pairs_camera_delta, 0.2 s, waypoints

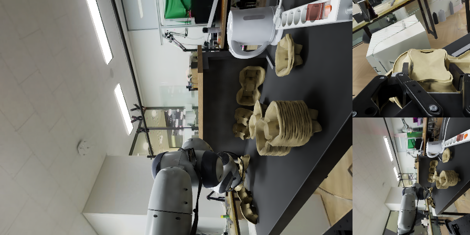R 344 357 1185, 40 50 77, 40 -85 35, 60. Camera 298, -99 1 11

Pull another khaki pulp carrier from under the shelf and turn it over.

position x=-23 y=+16 z=-24 rotation rx=-0.2 ry=+0.1 rz=-0.2 grip=-40
